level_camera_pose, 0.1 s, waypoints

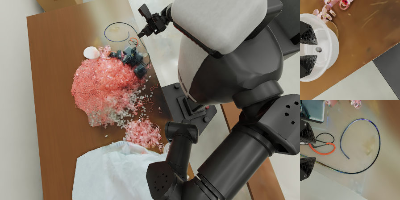R -74 830 751, -51 77 39, 61 0 79, 25. L 145 899 -61, -8 97 -24, 95 0 -31, 18. Camera 943, 0 96 28, 100 0 0
R481708438449577539561500579025 L536725235492597476595500469018

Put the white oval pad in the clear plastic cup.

R481708438449576540561500579026 L536725235492597475595500469021
